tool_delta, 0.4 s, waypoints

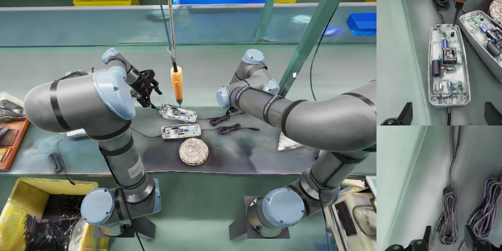R 164 896 613, -23 97 -9, 37 0 -93, 44. L -169 897 664, 55 82 -16, -28 0 -96, 88. Camera 983, -2 86 50, 100 2 0

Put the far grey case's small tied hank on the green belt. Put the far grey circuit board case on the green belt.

R509508544501500506499 L503506549500500500500
